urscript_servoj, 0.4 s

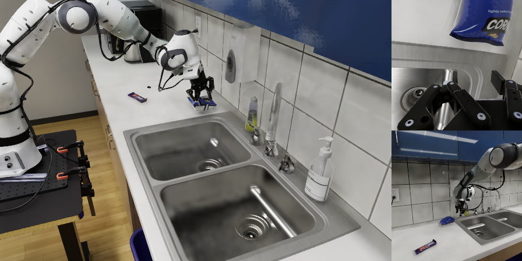R joints 12 45 -6 -87 8 150 79, 788 95 96, 32 5 -95, 93 18 32, 57. Camera 269 -1143 701, 31 81 -50, 93 -36 0
servoj([0.2072, 0.7824, -0.1076, -1.5116, 0.1470, 2.6113, 1.3720])
rq_move(89)

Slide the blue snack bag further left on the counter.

servoj([0.2023, 0.8340, -0.0983, -1.4356, 0.1663, 2.5971, 1.3677])
rq_move(90)
